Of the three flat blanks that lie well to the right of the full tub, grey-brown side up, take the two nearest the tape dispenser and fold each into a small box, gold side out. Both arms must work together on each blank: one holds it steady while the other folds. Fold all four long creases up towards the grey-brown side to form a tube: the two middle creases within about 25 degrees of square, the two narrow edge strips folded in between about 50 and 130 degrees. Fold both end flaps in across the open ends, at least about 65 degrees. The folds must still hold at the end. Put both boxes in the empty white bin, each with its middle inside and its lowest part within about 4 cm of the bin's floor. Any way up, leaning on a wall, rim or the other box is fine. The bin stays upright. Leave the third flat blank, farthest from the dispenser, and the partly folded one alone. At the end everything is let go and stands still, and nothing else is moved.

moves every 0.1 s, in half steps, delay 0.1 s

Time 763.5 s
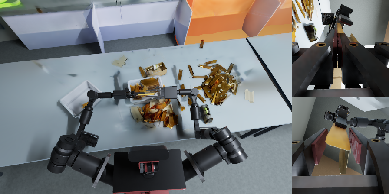C561 R507759400400498493505547412037e604784330 L501761400600501505501401487001e391782321

R514496498
R513496498
R513496498
R513496498
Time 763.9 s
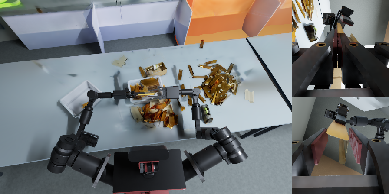C561 R509758400400498493505547412037e606785330 L501761400600501505501401487001e391782321

R510496500
R508498499
R509498497498500502500
R509498497
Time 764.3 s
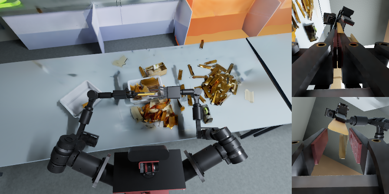C561 R512757399400498494505547412037e607785330 L501761400600501505501401487001e391782321

R508498499496500499500
R508498499
R504498499
R504498499494500501500
